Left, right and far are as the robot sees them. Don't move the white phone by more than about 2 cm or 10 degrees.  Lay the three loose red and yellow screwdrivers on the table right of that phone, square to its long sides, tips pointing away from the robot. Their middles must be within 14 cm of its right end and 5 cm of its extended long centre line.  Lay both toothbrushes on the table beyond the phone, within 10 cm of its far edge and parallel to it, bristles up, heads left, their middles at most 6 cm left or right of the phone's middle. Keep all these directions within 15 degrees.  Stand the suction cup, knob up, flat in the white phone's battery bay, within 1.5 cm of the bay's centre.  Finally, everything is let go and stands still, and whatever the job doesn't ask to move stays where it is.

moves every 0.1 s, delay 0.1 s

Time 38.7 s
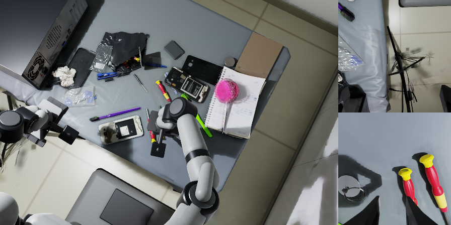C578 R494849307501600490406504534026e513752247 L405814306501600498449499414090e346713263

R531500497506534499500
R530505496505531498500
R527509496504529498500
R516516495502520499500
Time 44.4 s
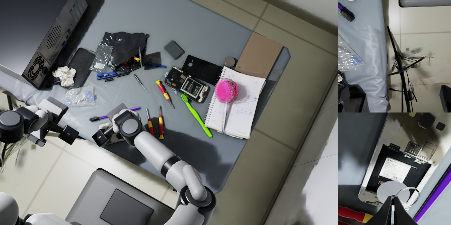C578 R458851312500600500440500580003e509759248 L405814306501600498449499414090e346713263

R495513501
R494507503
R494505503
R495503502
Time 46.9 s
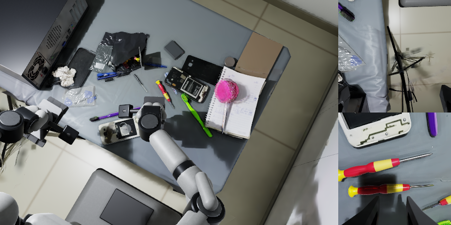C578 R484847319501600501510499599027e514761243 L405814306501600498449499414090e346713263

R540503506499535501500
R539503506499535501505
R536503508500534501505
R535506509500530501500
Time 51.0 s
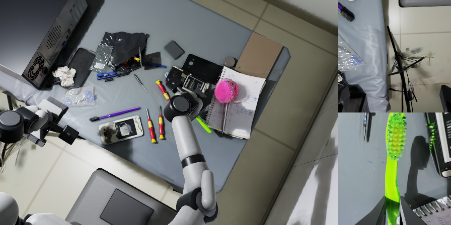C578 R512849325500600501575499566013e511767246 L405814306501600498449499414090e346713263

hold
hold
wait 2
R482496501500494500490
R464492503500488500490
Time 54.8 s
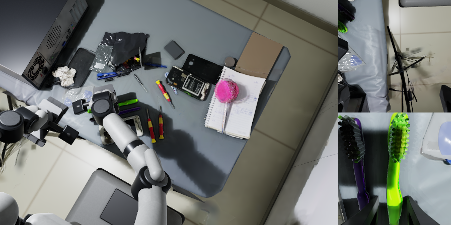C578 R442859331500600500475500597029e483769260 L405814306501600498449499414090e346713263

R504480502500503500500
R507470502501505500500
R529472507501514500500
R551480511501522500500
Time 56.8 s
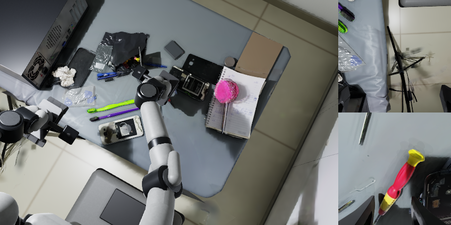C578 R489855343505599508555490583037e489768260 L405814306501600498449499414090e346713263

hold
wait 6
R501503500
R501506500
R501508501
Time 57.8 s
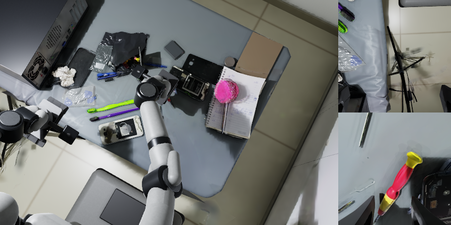C578 R489855343505599509555490583037e489768260 L405814306501600498449499414090e346713263

R500508501
R498508499
R498508499
R499507500
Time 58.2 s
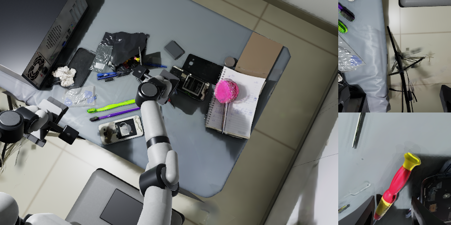C578 R490857344506599509555489583037e487767261 L405814306501600498449499414090e346713263

R499507499
R497505499500499500480
R498504500500500500480
R499503500500500500475
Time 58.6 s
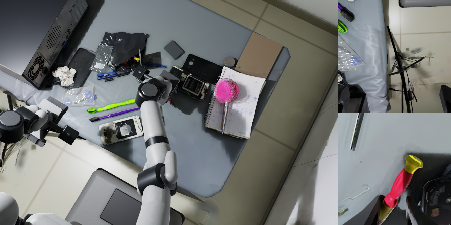C578 R490858344506599509555489582015e486768261 L405814306501600498449499414090e346713263

R498503499499499500485
R498503499500499500489
R498503498500500500489
R498500498499500501489
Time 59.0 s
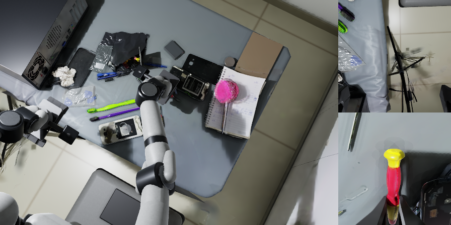C578 R490858344506599510555489583012e486767262 L405814306501600498449499414090e346713263

R501498497
R501492498
R502488498
R505479495500494499490
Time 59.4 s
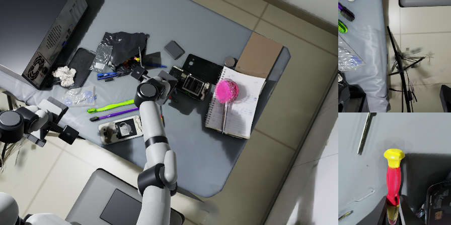C578 R488857344505599509555490583012e488767261 L405814306501600498449499414090e346713263

R506473491500487499490
R510483492499491499490
R514494497
R506500498
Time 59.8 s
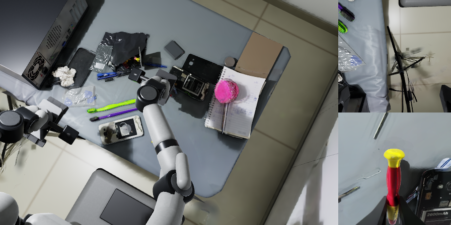C578 R490849342505599510544488589012e497765257 L405814306501600498449499414090e346713263

hold
hold
hold
hold
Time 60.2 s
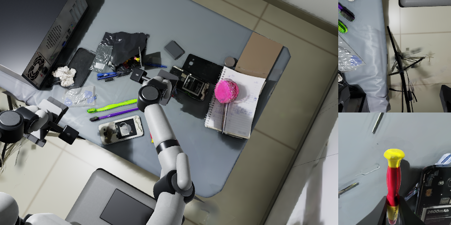C578 R490849342505599510544489589012e497765256 L405814306501600498449499414090e346713263

hold
hold
R501497495500490500490
R502494490499479501490
R506494486499472500490
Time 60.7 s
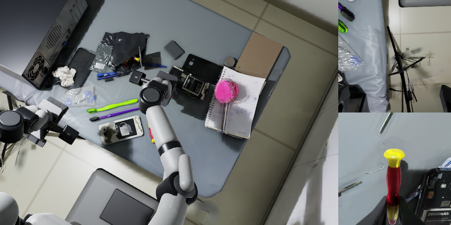C578 R489849340503600509534490593012e500765255 L405814306501600498449499414090e346713263

R511495485499468499490
R509497484498466499490
R510497486499466499490
R508497488499466499490
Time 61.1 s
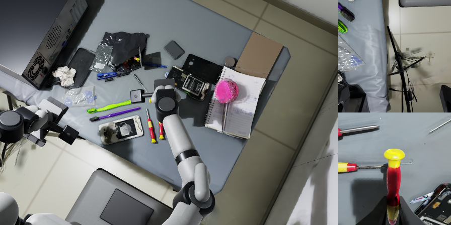C578 R490848333497600507481492598012e509760249 L405814306501600498449499414090e346713263

R507498489499466498490
R507499490500466498490
R507499491501466498490
R505499492501466499490
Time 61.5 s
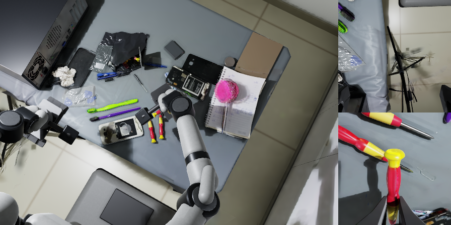C578 R493849327497600503434496575012e510757249 L405814306501600498449499414090e346713263

R501497493500465499490
R497497494500465500490
R496499494501465500490
R497502492501465500490
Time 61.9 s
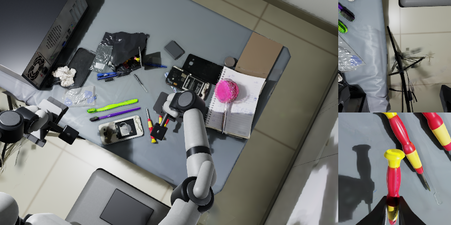C578 R495849322499600501405498533012e507756252 L405814306501600498449499414090e346713263

R497504490500465500490
R496508491500468500490
R493512492500470501490
R491515496500479501490
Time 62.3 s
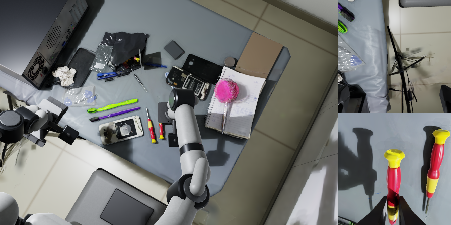C578 R497851319501600501400501491012e505757254 L405814306501600498449499414090e346713263

R492518499500488501490
R492514502501494502490e484498509
R494510501e485494509
R495502504
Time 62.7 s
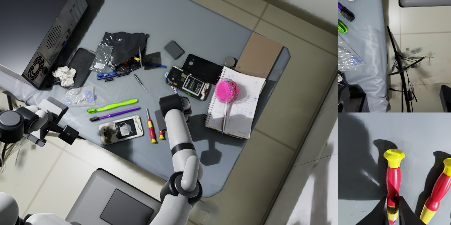C578 R496858317501600500403501475012e500759255 L405814306501600498449499414090e346713263

R494502504
R494503502
R494503503e489497506
R494502503e489497505
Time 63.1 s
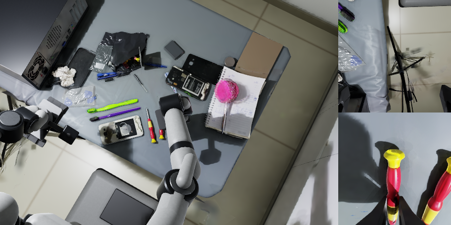C578 R496858318501600500403501475012e499758257 L405814306501600498449499414090e346713263

R494502503
R494502501
R494502501
R494502501
R494502501
R495502501
R495502501
R495502501
R495502501
R495502501
R495502501
R495502500
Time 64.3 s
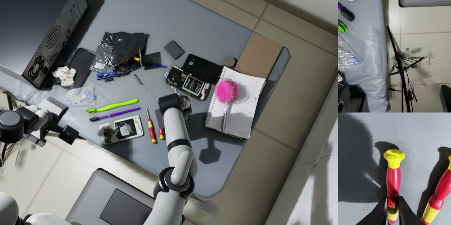C578 R496858318501600501403501475012e497757258 L405814306501600498449499414090e346713263

R497501500
R501500499500500500490
R501499499500500500517
R500499500500500500517
R501496500500500500514e498495502
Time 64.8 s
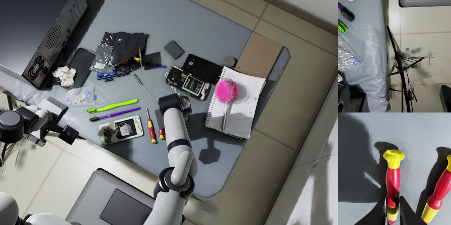C578 R496858318500600501403501475020e497757258 L405814306501600498449499414090e346713263

R501492501e499492501
R500485503
R498481504502500500500
R490485499504499500500
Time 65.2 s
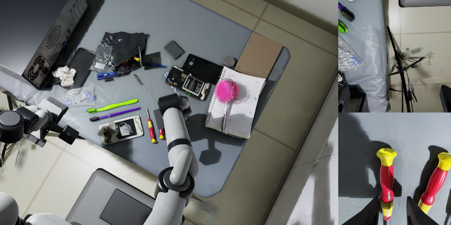C578 R494856318499600501403499474027e498755257 L405814306501600498449499414090e346713263

R486490493504499500500
R485496494505499501500
R487500497505500500500
R495501498
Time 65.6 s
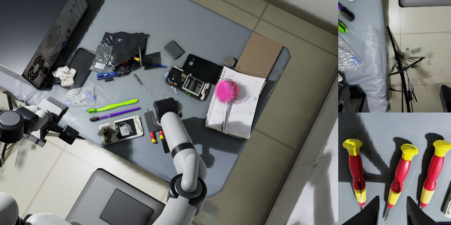C578 R485853316497600508404499473027e504752253 L405814306501600498449499414090e346713263

hold
R503499501
R504498501
R503498501
R503499500
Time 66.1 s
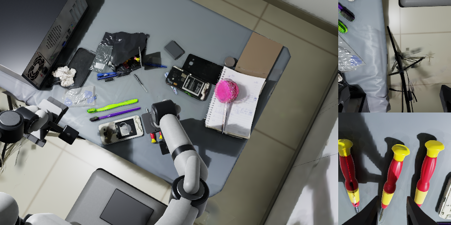C578 R485853316497600509404500473027e505752253 L405814306501600498449499414090e346713263

hold
hold
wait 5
R499505500
R500509500501499500500
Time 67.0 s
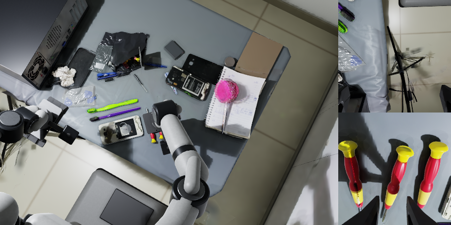C578 R486853316498600509404500473027e505752252 L405814306501600498449499414090e346713263

R500511500
R499513498
R496511498
R495509499
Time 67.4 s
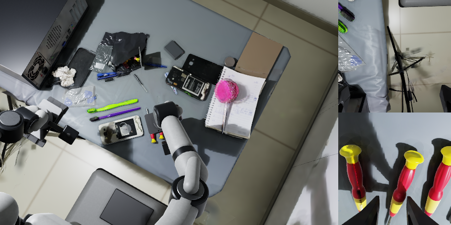C578 R487856316499599510404501473027e505753253 L405814306501600498449499414090e346713263

R495506499499499501486
R497503499499499501486
R496502499499499501487
R497501499500499501493
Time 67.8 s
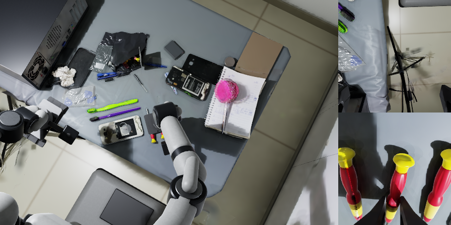C578 R487858316498599510404501473014e504755253 L405814306501600498449499414090e346713263

R497501499500499501495
R498502499499500501495
R498502499499500501495
R498502498
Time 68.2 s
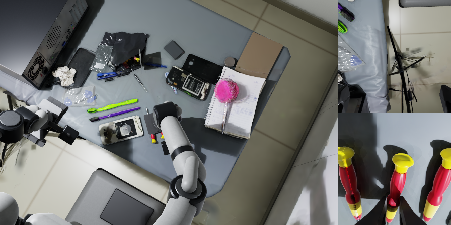C578 R486858316498599510404500473013e504755253 L405814306501600498449499414090e346713263

R498502498
R499502498
R499502498
R498501499
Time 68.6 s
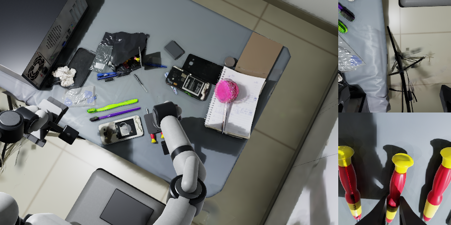C578 R486858317497599510404500473013e504755253 L405814306501600498449499414090e346713263

R499501499
R499501499
R498501499
R499501499
R499501499
R499501499
R499501499
R499500499500496500488
R499499499500493500490
R499500499500493500490
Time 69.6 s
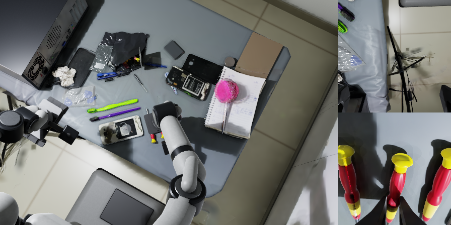C578 R486858316497600509405500469013e504755253 L405814306501600498449499414090e346713263

R500500499500495499490
hold
hold
hold
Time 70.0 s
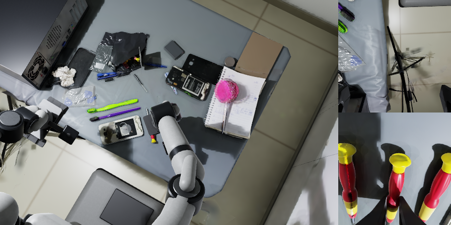C578 R486858316497600509406500465012e503755254 L405814306501600498449499414090e346713263

hold
R501500500500500500517
R501500500500500500517
R501496500500500500514
R502489504
R503476503
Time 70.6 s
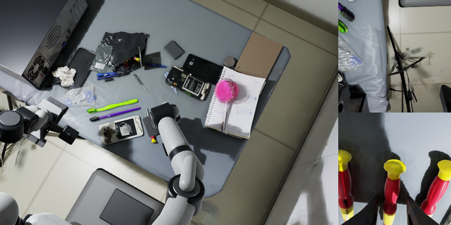C578 R485859315496600508407499464028e504754253 L405814306501600498449499414090e346713263

R505466501
R517460488501508498540
R525458473500514497540
R534466460498520497540
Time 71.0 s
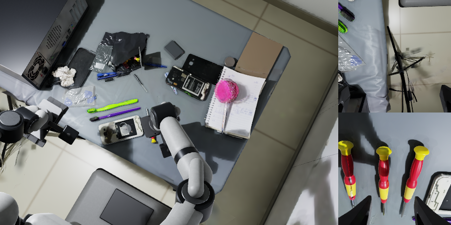C578 R484847310495600508405497469053e510746248 L405814306501600498449499414090e346713263

R537473458498524497528
R537483454498528497516
R533486454498528497505
R532486455498527498500
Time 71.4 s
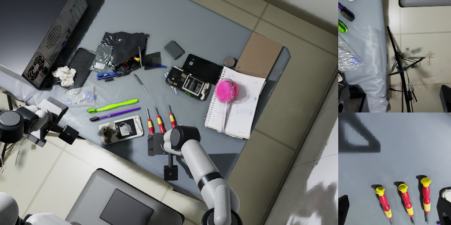C578 R495839291498600504400498503089e523735232 L405814306501600498449499414090e346713263

R533486456498526498500
R532487457499521498500
R529488459499517499500
R523488468500511499500
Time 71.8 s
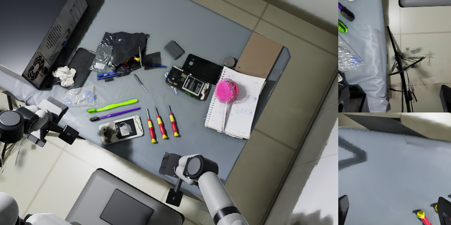C578 R505836272499600501406499534090e528726215 L405814306501600498449499414090e346713263

R520490476501506499500
R511492491
R507495500
R503496504
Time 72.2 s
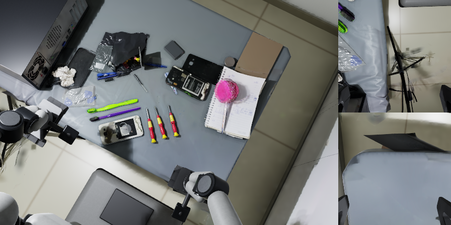C578 R511834263499600500409499541090e528722205 L405814306501600498449499414090e346713263

R503496504
R503496504
R503496504
R501497503
R500498502
hold
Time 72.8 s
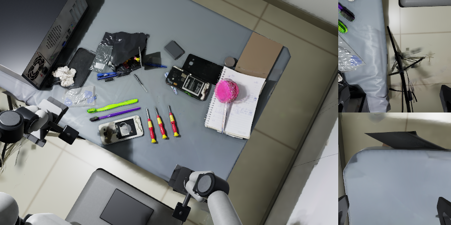C578 R511833263500600500409500541090e528722205 L405814306501600498449499414090e346713263

hold
hold
hold
hold
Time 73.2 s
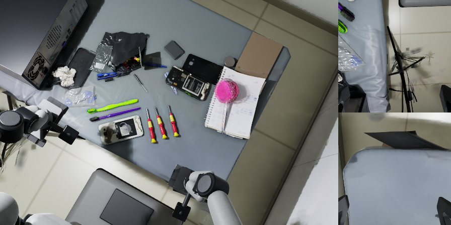C578 R511833263500600500409500541090e528722205 L405814306501600498449499414090e346713263

hold
hold
hold
hold
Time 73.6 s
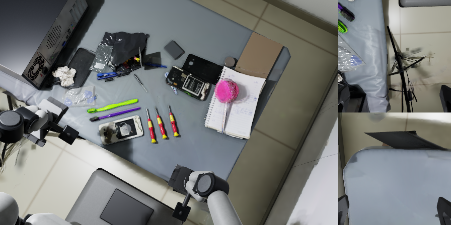C578 R511833263500600501409500541090e528722205 L405814306501600498449499414090e346713263

hold
hold
hold
hold
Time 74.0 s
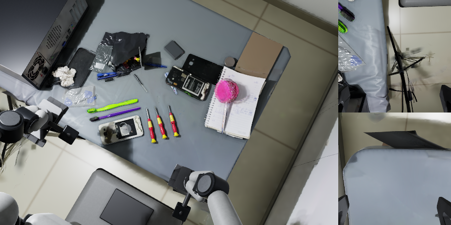C578 R511833263500600501409500541090e528722205 L405814306501600498449499414090e346713263

done
